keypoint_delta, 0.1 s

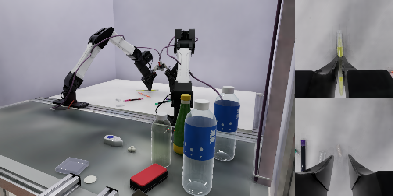R 139 279 1265, -57 82 4, 8 0 100, 32. L 20 302 1386, 56 82 8, 16 -1 -99, 9. Camera 325, 0 26 97, 100 0 0

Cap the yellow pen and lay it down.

R500499499501501505501502496 L500500501499501509502500492
